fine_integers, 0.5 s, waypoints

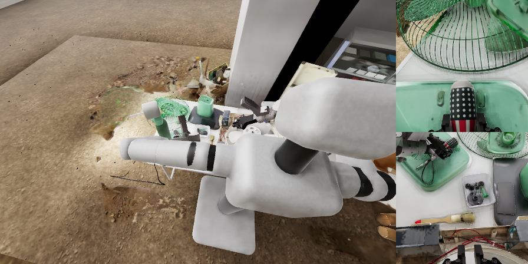R 330 88 236, 7 71 -71, 100 -10 0, 11. L 308 446 51, 49 56 -67, 59 -78 -22, 32. Camera -181 208 891, 54 10 -84, 18 -98 0
32992,8817,23583,-18545,-16808,-7655,1075,30844,44604,5123,-24272,-6843,-9458,3211

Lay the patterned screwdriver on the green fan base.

32981,8818,23583,-18542,-16819,-7663,946,30941,43636,8278,-25573,-6187,-9136,4030
